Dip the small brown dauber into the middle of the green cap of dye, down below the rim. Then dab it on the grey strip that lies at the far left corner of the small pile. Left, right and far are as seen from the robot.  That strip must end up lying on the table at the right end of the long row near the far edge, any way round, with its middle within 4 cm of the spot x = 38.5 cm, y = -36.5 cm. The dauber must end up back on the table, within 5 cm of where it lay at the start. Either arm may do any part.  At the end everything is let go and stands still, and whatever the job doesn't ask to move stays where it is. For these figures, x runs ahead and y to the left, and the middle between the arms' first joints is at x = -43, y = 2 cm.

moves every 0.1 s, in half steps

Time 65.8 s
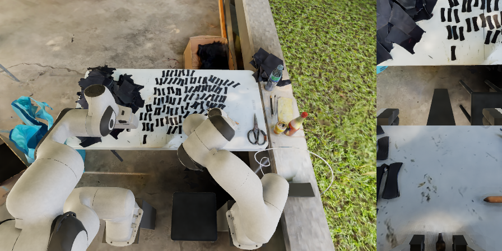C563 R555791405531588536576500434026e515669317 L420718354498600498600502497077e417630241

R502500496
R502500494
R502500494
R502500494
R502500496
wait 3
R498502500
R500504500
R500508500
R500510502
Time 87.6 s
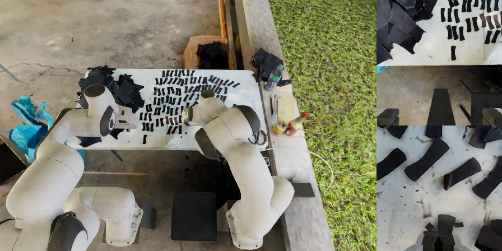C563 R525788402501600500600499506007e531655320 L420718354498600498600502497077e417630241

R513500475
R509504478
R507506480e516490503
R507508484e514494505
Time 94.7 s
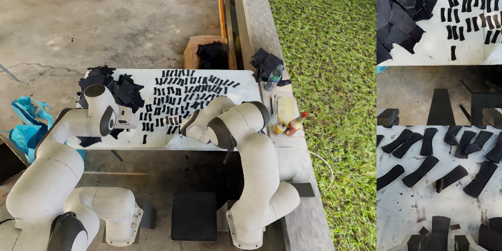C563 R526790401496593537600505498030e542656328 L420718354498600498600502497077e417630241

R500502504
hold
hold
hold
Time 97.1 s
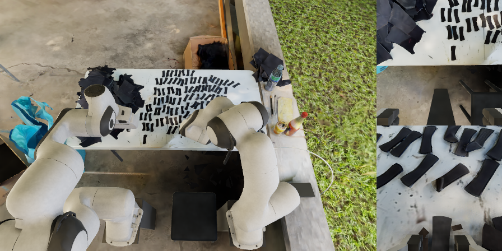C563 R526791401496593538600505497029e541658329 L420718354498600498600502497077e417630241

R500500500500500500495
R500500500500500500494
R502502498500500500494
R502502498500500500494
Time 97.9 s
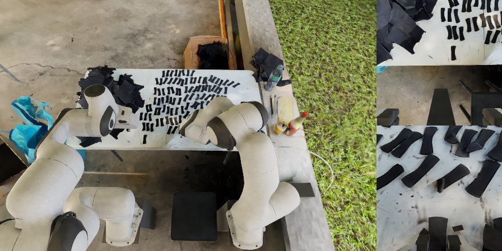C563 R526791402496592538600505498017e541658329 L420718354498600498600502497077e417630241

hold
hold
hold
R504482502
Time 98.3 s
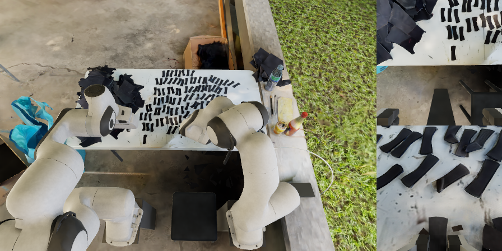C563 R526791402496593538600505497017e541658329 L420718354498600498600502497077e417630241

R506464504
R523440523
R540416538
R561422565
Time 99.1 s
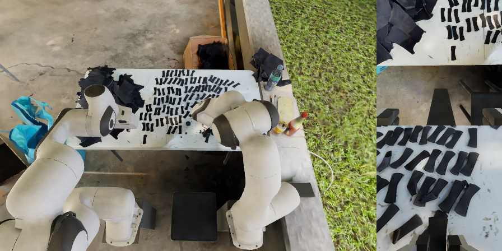C563 R545780419498592539600504496017e547653328 L420718354498600498600502497077e417630241

R598498626496506500500
R594504630498520500500
R590506632498534498500
R586508636498546498500
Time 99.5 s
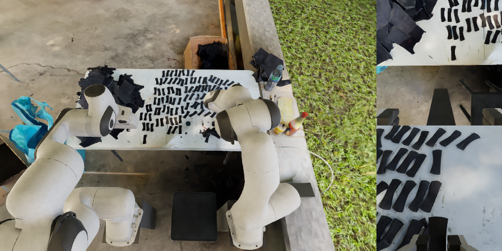C563 R564779434502593537599504484017e549660334 L420718354498600498600502497077e417630241

R584508638498550496500
R582506640500552494500
R583504642500552494500
R582504638500550494500
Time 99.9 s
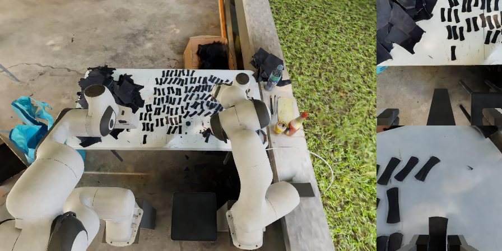C563 R579780450513593534591503459017e547672340 L420718354498600498600502497077e417630241

R578502637500548494500
R570504627500542494500
R564508619500536494500
R547522604500524494500
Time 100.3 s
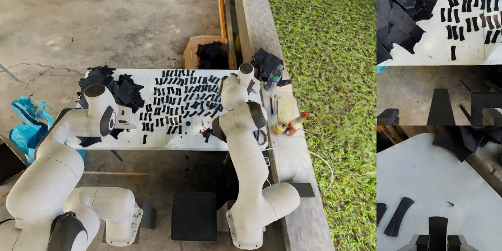C563 R593781464521593529580501440017e551688347 L420718354498600498600502497077e417630241

R534534591502512496500
R513544567502506496500
R496548548
R482538535
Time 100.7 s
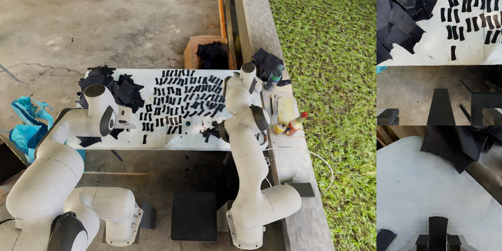C563 R599789471523593528577500437017e558701350 L420718354498600498600502497077e417630241

R473524527
R473506525
R477504521
R477506519
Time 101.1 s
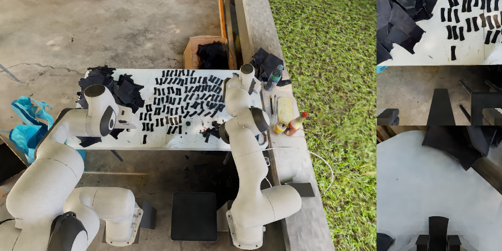C563 R599791472523593529578500437017e559704350 L420718354498600498600502497077e417630241

R477508517
R477508517
R479508515
R479508515
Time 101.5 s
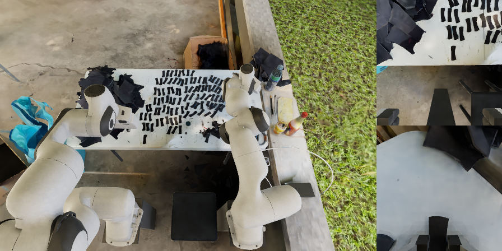C563 R599791472523593529578500437017e560705350 L420718354498600498600502497077e417630241

R479508515
R479508513
R479508513
R479508513
R479508513
R490504506
R500498498
R500496498
R500496498
R500496498500500500514
R500496498500500500512
R500496498500500500508
R500496498
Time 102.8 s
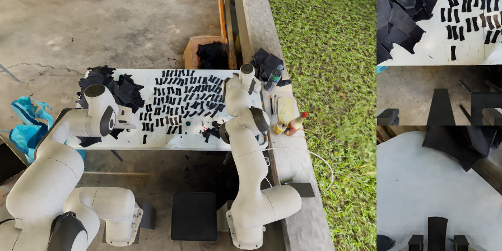C563 R599791472524593529577500437027e560705350 L420718354498600498600502497077e417630241

R498496498
R496496500
R496496500
R496496500
R494478496
R492462494
R481434483500498500517
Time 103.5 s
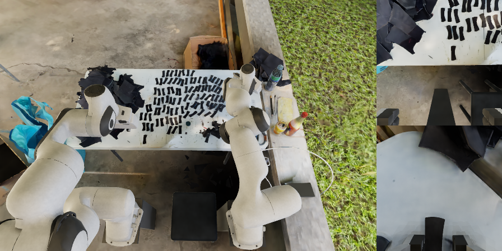C563 R600791471524593528577500436031e559703350 L420718354498600498600502497077e417630241

R471406475500498500517
R456390468500498500521
R448386460500498502511
R450404460500498502514
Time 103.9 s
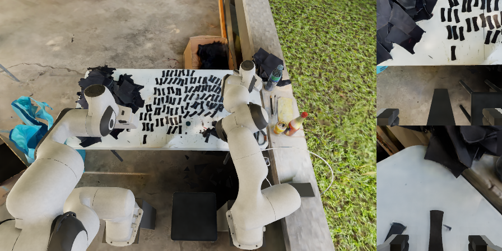C563 R597780469524593528577499436057e554694349 L420718354498600498600502497077e417630241

R458422460500498502506
R471448469500498500505
R481464479
R487472489
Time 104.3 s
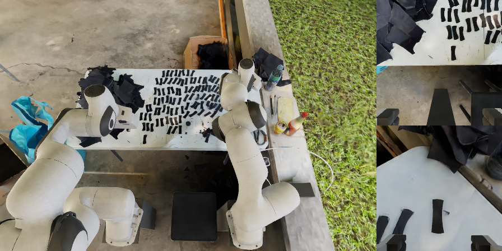C563 R594775465524593528577499436062e550686346 L420718354498600498600502497077e417630241

R490476494
R490474498
R488474501
R488480501
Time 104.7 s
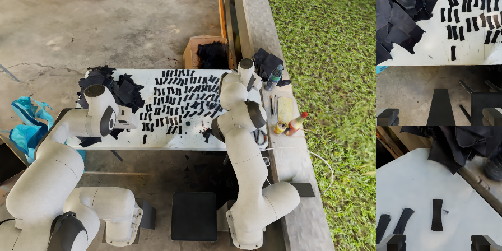C563 R593773464524593528577499437062e549684345 L420718354498600498600502497077e417630241

R492490500
hold
R502504500
R504506500
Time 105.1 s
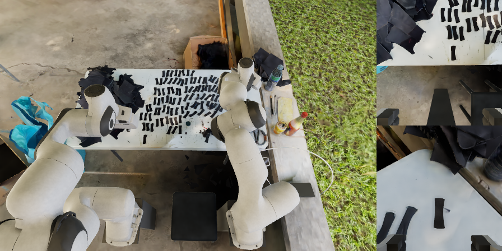C563 R592771464524593529578499437062e548683345 L420718354498600498600502497077e417630241

R502504502
R502502504
R500502504
R500502504
R500502504
R500502504
R500502504
R500502504
R500502504
R500502504
R500502504
R500502504
R500502504
R500502504
R500502504
hold
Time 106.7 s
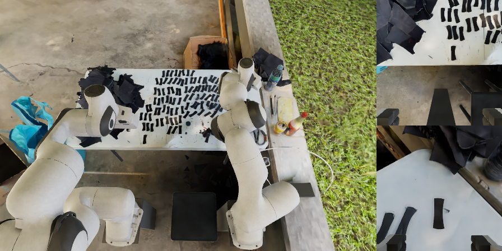C563 R592772464524593529577499437062e548683345 L420718354498600498600502497077e417630241

hold
hold
hold
hold
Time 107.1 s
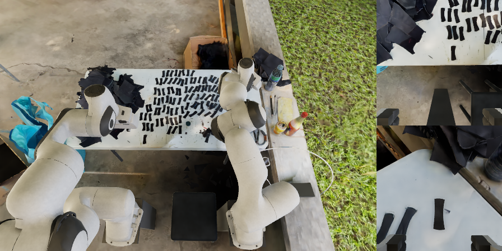C563 R592772464524593529578499437062e548684345 L420718354498600498600502497077e417630241

hold
hold
hold
hold
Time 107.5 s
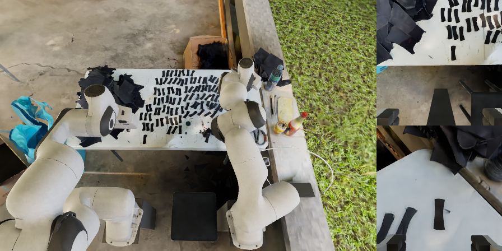C563 R592772464524593529578499437062e548684345 L420718354498600498600502497077e417630241

done
